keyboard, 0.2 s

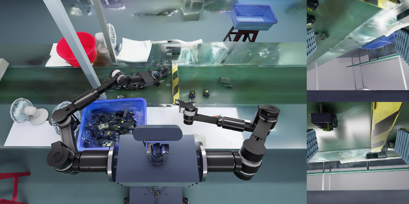R 229 1154 662, 10 62 78, -99 -4 15, 80. L 38 1012 770, 63 58 52, -55 -14 82, 82. Camera 1266, -1 87 49, 100 1 0

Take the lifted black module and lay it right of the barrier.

esc
